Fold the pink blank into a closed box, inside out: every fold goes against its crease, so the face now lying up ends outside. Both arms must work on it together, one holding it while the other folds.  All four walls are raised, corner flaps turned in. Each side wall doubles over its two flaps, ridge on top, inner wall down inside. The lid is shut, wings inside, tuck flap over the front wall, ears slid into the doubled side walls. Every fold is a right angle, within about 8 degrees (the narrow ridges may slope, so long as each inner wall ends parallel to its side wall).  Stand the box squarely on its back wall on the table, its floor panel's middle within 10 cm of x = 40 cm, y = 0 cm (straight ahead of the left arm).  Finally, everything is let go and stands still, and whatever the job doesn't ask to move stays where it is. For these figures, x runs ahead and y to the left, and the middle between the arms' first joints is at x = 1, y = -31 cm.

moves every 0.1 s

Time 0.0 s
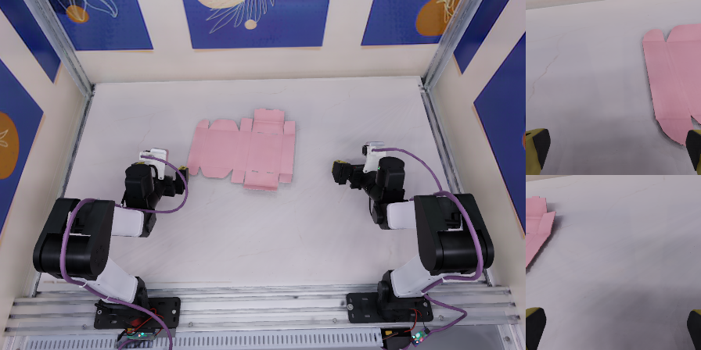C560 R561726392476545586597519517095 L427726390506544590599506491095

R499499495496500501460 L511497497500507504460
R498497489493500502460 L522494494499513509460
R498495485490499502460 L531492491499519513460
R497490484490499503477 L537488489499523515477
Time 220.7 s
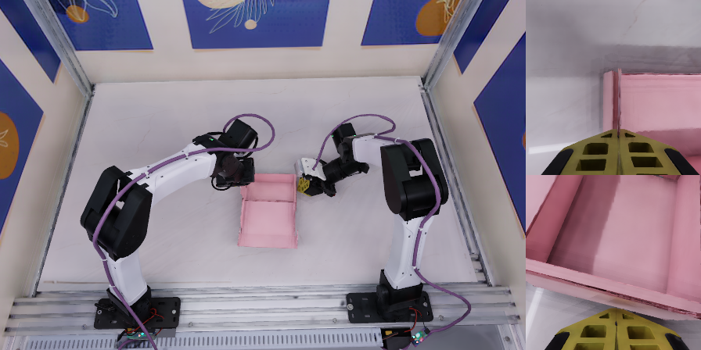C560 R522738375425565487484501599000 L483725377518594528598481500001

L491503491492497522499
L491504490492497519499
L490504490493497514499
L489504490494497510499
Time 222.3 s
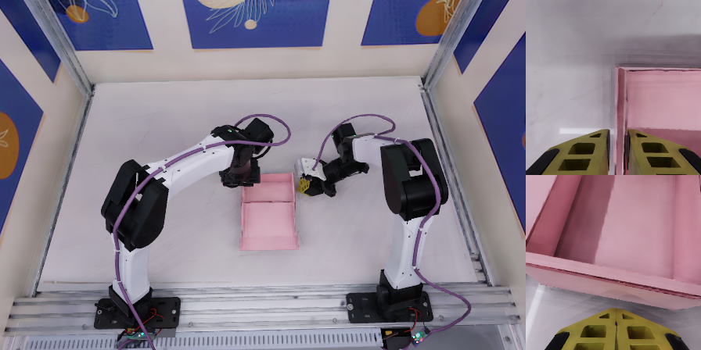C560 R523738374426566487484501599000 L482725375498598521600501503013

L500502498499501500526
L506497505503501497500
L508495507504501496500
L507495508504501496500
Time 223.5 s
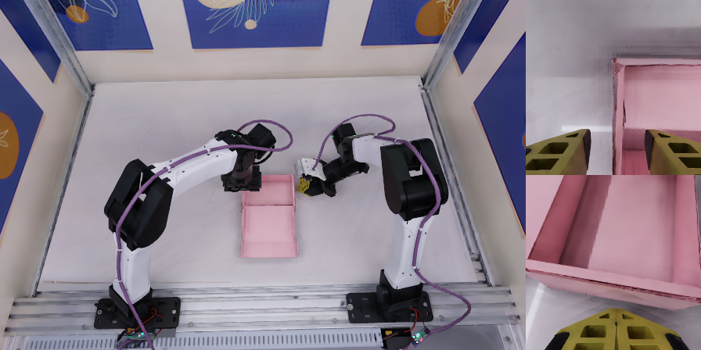C560 R523738374426566487484501599000 L483728374497598520600502502039

L505513502
L504514502
L504514502
L505514502
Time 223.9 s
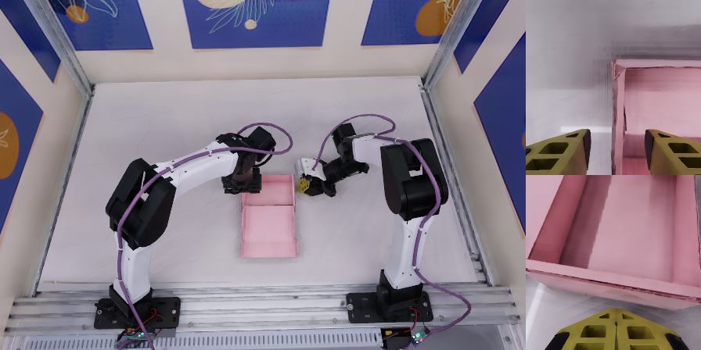C560 R523738374426566487484501599000 L483731374497598520600502502039

L505513502
L505510502
L504507502
L504505502
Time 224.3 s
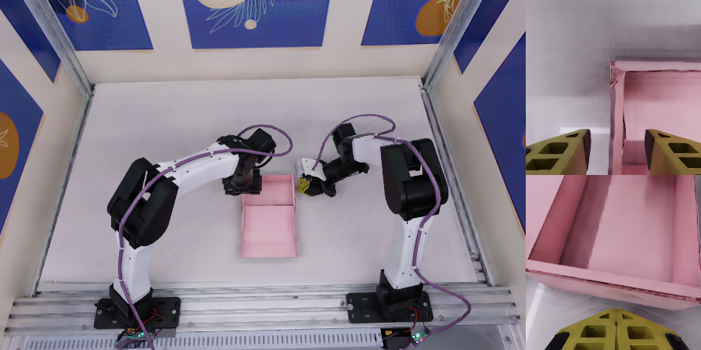C560 R523738374426566487484501599000 L483733374497598520600502502039

L504505501
L504505501
L503505501
L503504500
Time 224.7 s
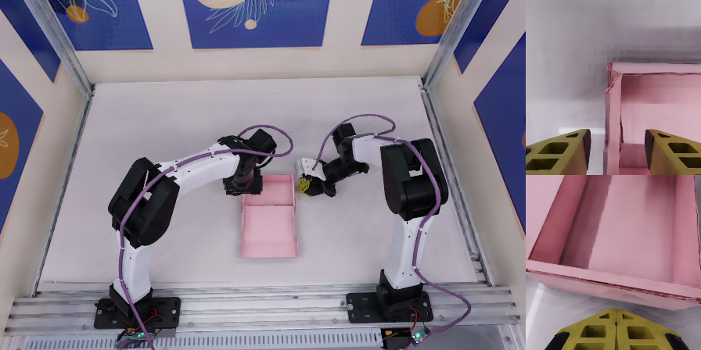C560 R523738374426566487484501599000 L483734374498598520600502502039

L502502500
hold
hold
hold
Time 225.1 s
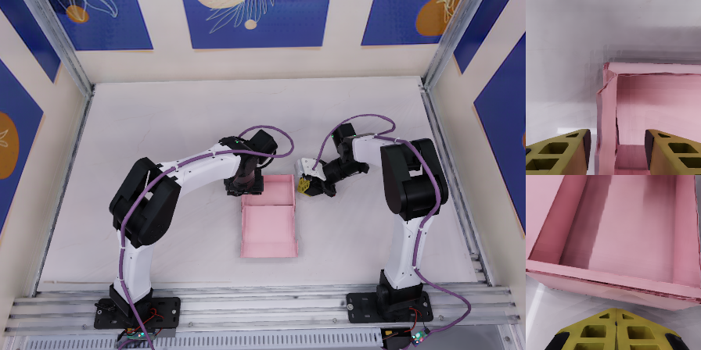C560 R523738374426566487484501599000 L484734374498598520600502503039

hold
L499500500500500500469
L498500500500500500469
L497500500500500500483
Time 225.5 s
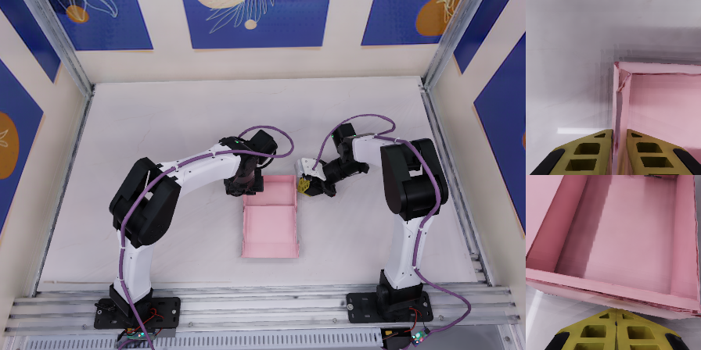C560 R523738374426566487484501599000 L484734374498598520600502503007

L497500500
L497499501
L496499501
L496499501
L495499500
L496499500
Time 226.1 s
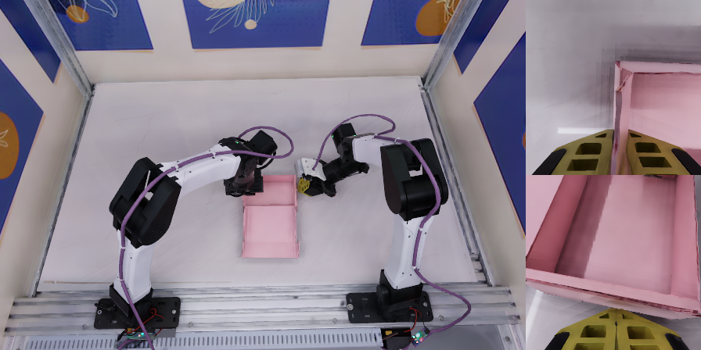C560 R523738374426566487484501599000 L484735374498598520600502503007

L496498500
L497498500
L497498499
L497497499
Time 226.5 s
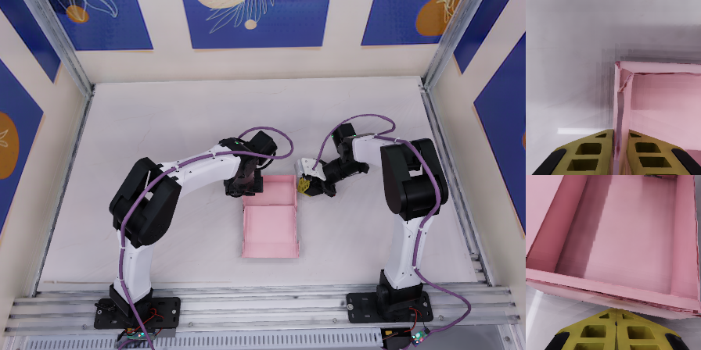C560 R523738374426566487484501599000 L483735374498598520600502503007

L497497499
L497497500
L498496500
L499495501
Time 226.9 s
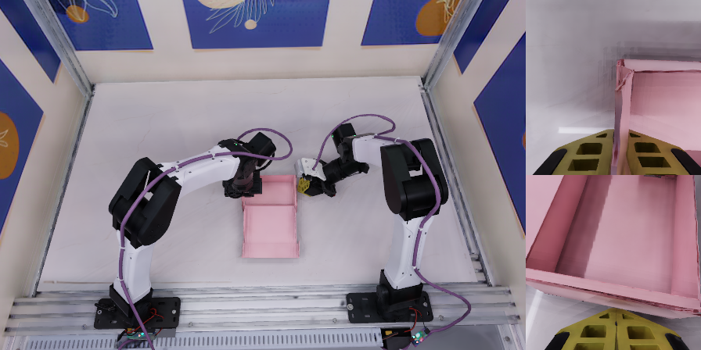C560 R523738374426566487484501599000 L483736373497598520600502503006

L501494502
L501494502
L501494502
L501494502
L501494502
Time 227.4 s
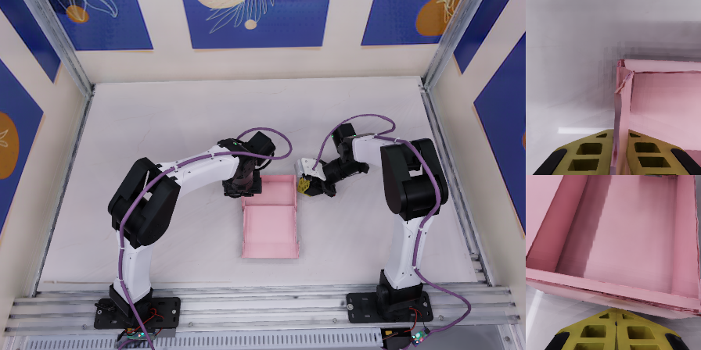C560 R523738374426566487484501599000 L483735374498598520600502503006

L501496501
L501497501
L501498501
L501498501
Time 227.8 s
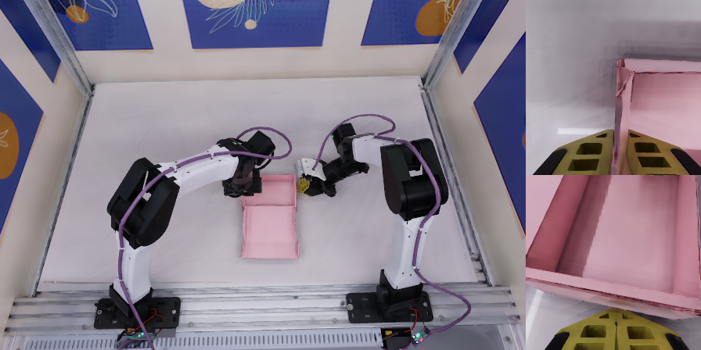C560 R523738374426566487484501599000 L483735374498598520600501503006

L501498501
hold
hold
hold
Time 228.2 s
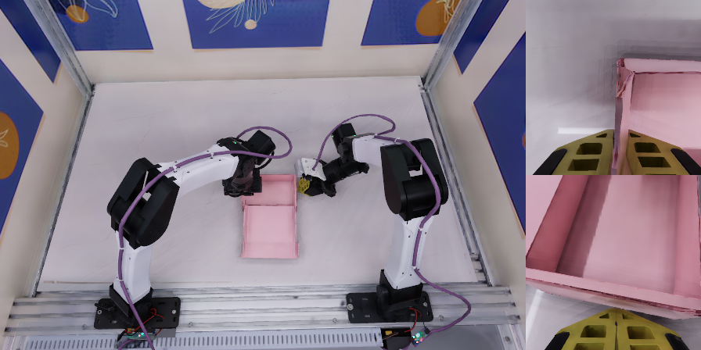C560 R523738374426566487484501599000 L483734374498598520600502503006

hold
L501500501500500500511
L501500501500500500511
L500501500500500500507
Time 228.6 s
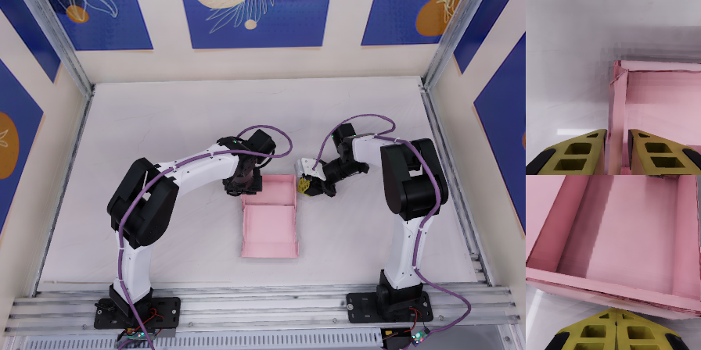C560 R523738374426566487484501599000 L483734374499598521600501503017

L499502499
L499503498
L499503498
L498480499
L497457498
